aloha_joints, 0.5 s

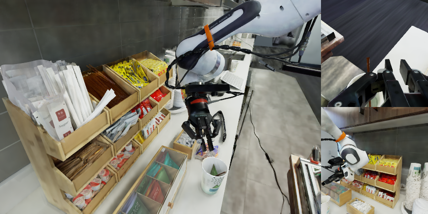R joints 16 18 -18 -115 43 87 29, 432 167 205, -53 65 -54, 77 64 2, 20. Camera 362 608 571, 42 -77 -48, -87 -49 3
[0.276, 0.314, -0.313, -2.011, 0.754, 1.515, 0.513, 0.23]

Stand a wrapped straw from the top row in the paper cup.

[0.070, 0.385, -0.106, -1.805, 1.317, 1.725, 0.868, 0.23]
